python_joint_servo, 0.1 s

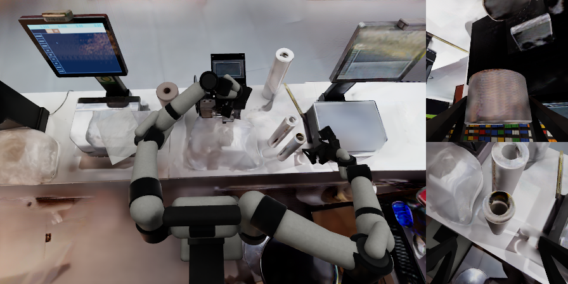R joints -73 116 -87 -106 59 4 -44, 285 -453 338, 57 34 -75, 51 -86 0, 89. L joints -63 5 -40 -88 -64 -62 -70, 511 -148 411, 50 -28 -82, 49 87 -1, 60. Camera -15 -30 1208, 35 0 -94, -2 -100 -1
right.servo_j([-1.280, 2.020, -1.511, -1.856, 1.030, 0.073, -0.772])
right.gripper.move(0.089)
left.servo_j([-1.104, 0.082, -0.691, -1.531, -1.120, -1.078, -1.217])
left.gripper.move(0.060)

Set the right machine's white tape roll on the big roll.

right.servo_j([-1.261, 1.987, -1.520, -1.845, 1.038, 0.061, -0.738])
right.gripper.move(0.090)
left.servo_j([-1.137, 0.090, -0.683, -1.524, -1.073, -1.083, -1.238])
left.gripper.move(0.049)
